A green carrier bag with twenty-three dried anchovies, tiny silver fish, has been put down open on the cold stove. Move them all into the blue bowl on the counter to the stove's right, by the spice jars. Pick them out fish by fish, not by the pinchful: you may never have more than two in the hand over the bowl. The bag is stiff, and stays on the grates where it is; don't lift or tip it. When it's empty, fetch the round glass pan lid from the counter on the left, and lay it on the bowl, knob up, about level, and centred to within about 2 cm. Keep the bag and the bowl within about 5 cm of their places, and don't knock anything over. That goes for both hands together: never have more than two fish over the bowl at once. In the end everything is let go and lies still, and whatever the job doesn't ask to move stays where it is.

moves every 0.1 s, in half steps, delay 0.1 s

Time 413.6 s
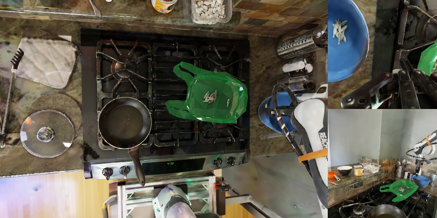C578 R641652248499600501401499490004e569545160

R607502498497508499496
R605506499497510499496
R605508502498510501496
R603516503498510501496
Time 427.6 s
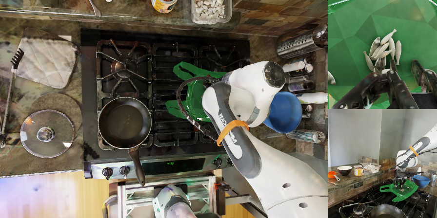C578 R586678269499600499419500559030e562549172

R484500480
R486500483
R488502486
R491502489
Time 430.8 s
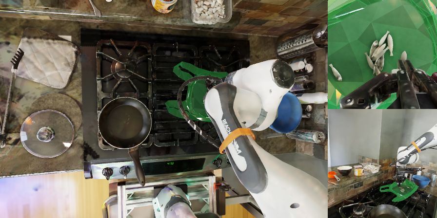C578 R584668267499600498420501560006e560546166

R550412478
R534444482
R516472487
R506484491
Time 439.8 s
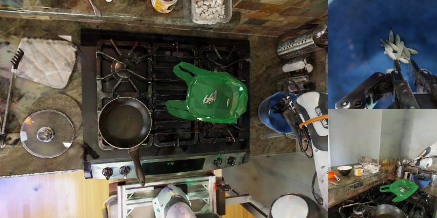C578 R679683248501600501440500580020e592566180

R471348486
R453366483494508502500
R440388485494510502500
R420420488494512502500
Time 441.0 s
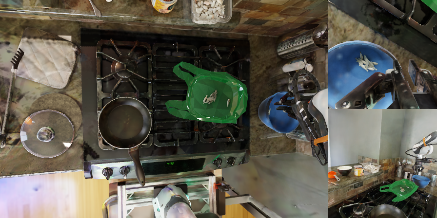C578 R651653252498600500448499585020e575549167

R390498482498512497500
R391498484499512496500
R392498483499512496500
R392498483499514496500
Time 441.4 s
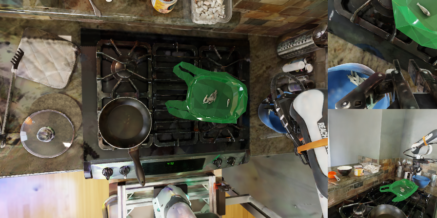C578 R635653253498600500452499588020e569546163

R394498482499514496500
R395498484499512496500
R395498484499512496500
R396500485499512496500
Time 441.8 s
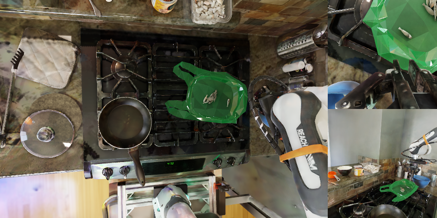C578 R620653254497600500456499590020e564544158

R398502484498512494500
R401508485498514494500
R403512485498514494500
R431510483499510496500
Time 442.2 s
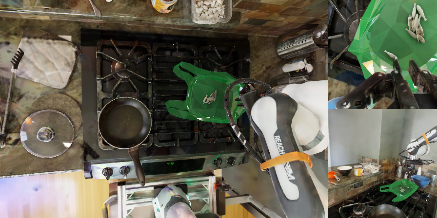C578 R605654255497600500460499592020e560543154

R442514481501508494500
R450516483501508494500
R452518482499510496500
R457514483499508496500
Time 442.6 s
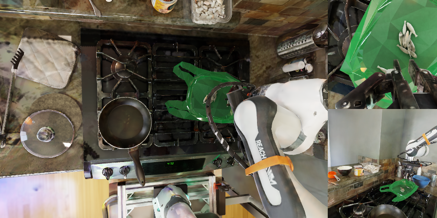C578 R596656256498600500463499593020e558542153

R463512484499506496500
R470512484499506496500
R474510483499506496500
R477510484499504496500
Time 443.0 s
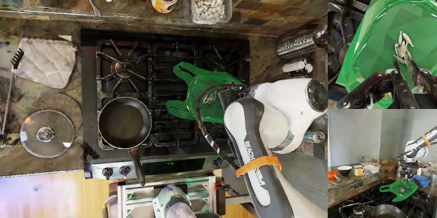C578 R591658256498600499464500593020e557542153

R478510486501504494500
R478510486
R478510486
R483508485
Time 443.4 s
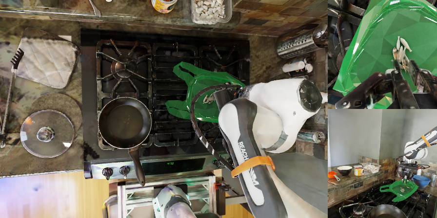C578 R588660256498600500464499593020e557542153

R489504483
R493502483
R496500483
R496500483
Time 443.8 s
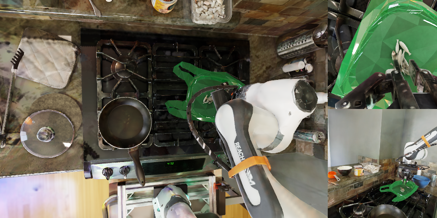C578 R587661256498600500465499593020e557542153

R496500483
R496498486
R496498491
R498498494
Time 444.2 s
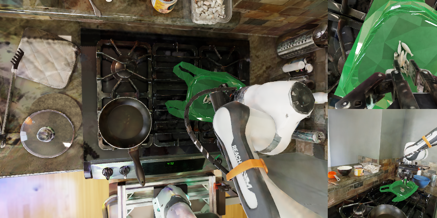C578 R587661255500600500466500594020e556542152

hold
hold
hold
hold
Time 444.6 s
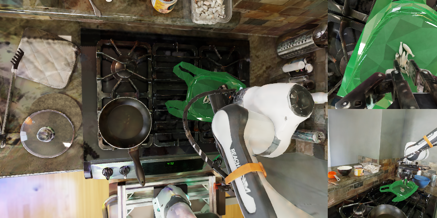C578 R586660254500600500466500594020e556541151

hold
hold
hold
hold
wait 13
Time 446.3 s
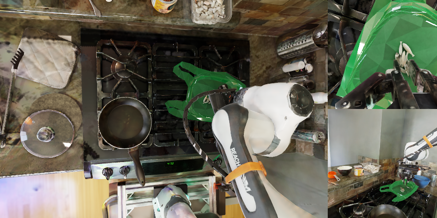C578 R586661254500600500466500594020e556542151

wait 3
R488504496498494501500
R477508494498486501500
R460526491498480501500
R446542488499478503500
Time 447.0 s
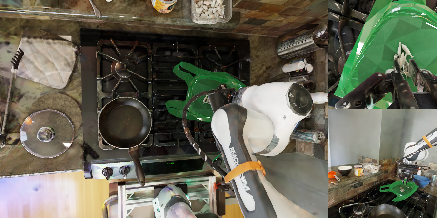C578 R585661254500600500463500593020e556542152

R454562485501476502500
R465570487501478502500
R479558487501484502500
R489552491501492502500
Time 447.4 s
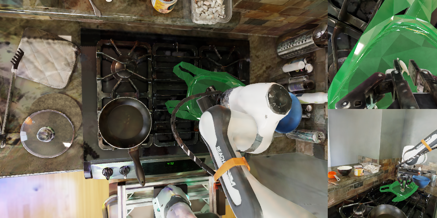C578 R580669254500600499452501588020e556542154

R493544493
R494532494
R493520493
R494510494
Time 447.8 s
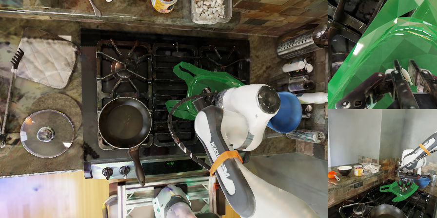C578 R579675253500600499450501586020e557543158

R493504493
R493502493
R493506493
R493508493
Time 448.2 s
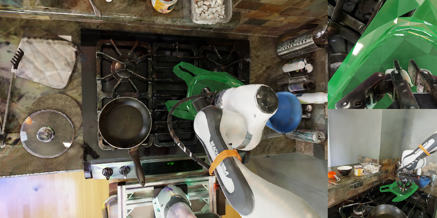C578 R579676253500600499450501586020e557543158

R496508493
R497508495
R498508497
R498506497
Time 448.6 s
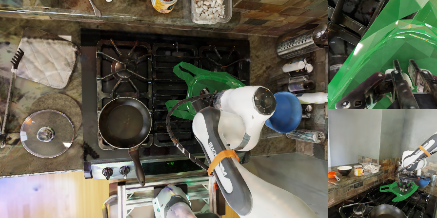C578 R579677253500600499449501586020e557543158

R503506501
R507504503
R512504507
R517502508
